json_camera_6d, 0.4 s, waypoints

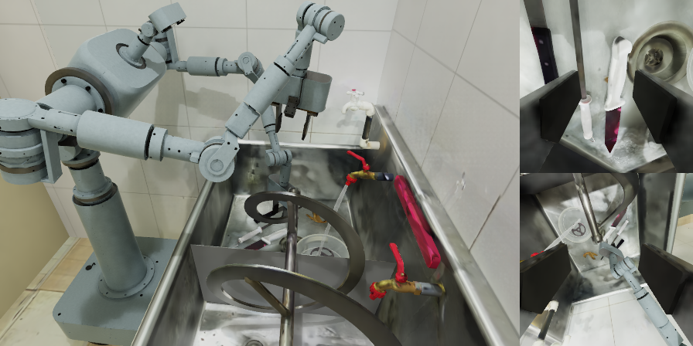R 89 -121 868, -4 70 71, -93 -29 23, 70. L 87 187 1349, -6 82 57, 61 48 -63, 52. Camera 1018, 0 -83 -56
{"right": {"position": [0.089, -0.121, 0.868], "rotation": [-0.371, 0.650, -0.663, -0.928, -0.291, 0.234], "gripper": 0.070}, "left": {"position": [0.087, 0.187, 1.349], "rotation": [0.787, -0.315, 0.531, 0.615, 0.477, -0.628], "gripper": 0.052}}

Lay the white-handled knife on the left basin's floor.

{"right": {"position": [0.089, -0.121, 0.868], "rotation": [-0.372, 0.650, -0.663, -0.927, -0.292, 0.234], "gripper": 0.069}, "left": {"position": [0.106, 0.118, 1.330], "rotation": [0.783, -0.319, 0.534, 0.620, 0.471, -0.627], "gripper": 0.052}}
